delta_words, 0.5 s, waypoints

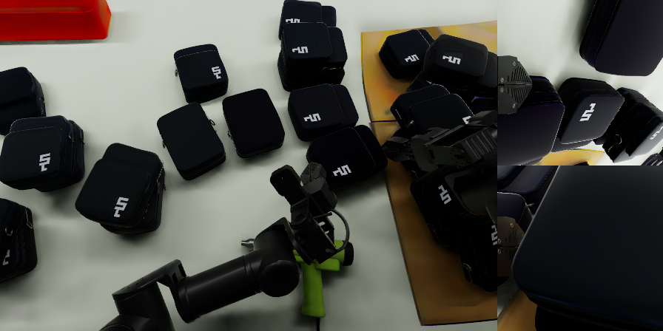R 362 720 351, -24 87 43, 42 49 -76, 0. L 164 720 295, 17 65 74, 79 -54 29, 0. Camera 779, 0 92 39, 100 0 0

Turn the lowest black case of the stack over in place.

R left 9 up 60 near 4 ccw 1 tipleft 1 L right 10 up 65 near 4 tipaway 1 cw 2 tipright 1
